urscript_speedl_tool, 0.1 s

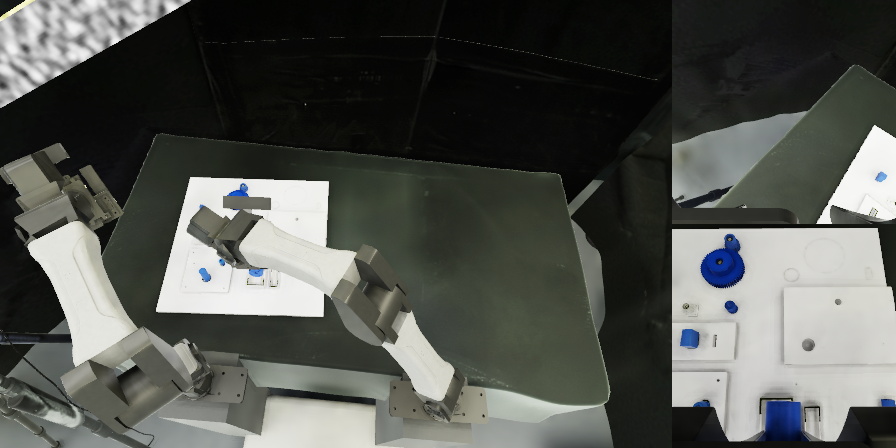R -159 816 383, 2 84 54, 100 0 -3, 28. L -453 665 392, -44 68 59, 80 -1 60, 72. Camera 899, 2 86 51, 100 -3 0

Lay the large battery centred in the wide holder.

speedl(in_tool([0.001, 0.001, -0.003, 0.00, 0.00, 0.00]), a=5) # right
rq_move(195) # right
speedl(in_tool([0.000, 0.000, 0.000, 0.00, 0.00, 0.00]), a=5) # left
rq_move(0) # left
